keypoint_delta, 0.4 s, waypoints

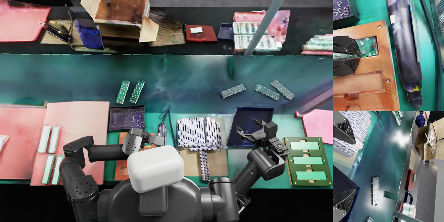R 396 1100 349, -33 56 76, 92 1 39, 92. L -151 1286 269, 0 100 0, -21 0 -98, 3. Camera 1337, -1 94 35, 100 1 0

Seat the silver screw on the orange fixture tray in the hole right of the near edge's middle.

L500502500498500489503500512
